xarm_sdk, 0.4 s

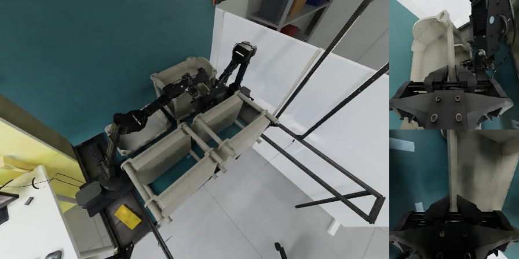R 106 -198 50, 44 23 -87, 89 1 45, 10. L 111 -198 266, 38 -70 -61, -84 2 -55, 17. Camera -451 275 867, 43 -36 -83, -63 -77 0
right.set_servo_cartesian([106.4, -197.8, 50.3, 152.3, -11.8, 96.6])
right.set_gripper_position(114)
left.set_servo_cartesian([110.5, -197.7, 265.6, -138.1, -35.2, -118.9])
left.set_gripper_position(200)

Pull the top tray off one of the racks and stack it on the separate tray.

right.set_servo_cartesian([104.0, -197.3, 48.4, 153.9, -12.4, 95.3])
right.set_gripper_position(0)
left.set_servo_cartesian([111.1, -197.4, 266.7, -134.2, -33.4, -120.6])
left.set_gripper_position(0)
